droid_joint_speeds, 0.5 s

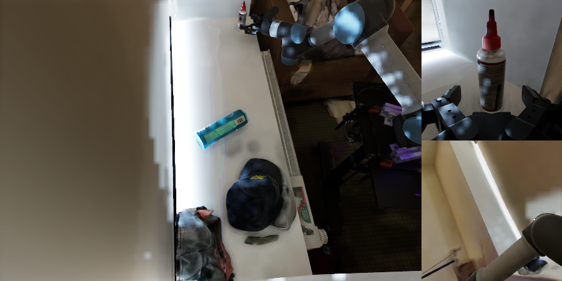R joints -231 -18 75 -220 -75 -4, 707 -556 51, 79 -55 -27, -57 -82 0, 85. Camera 800 591 975, 3 -45 -89, -100 -8 0

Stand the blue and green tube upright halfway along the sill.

[-0.03, -0.22, 0.25, 0.23, 0.05, -0.10, 0.00]
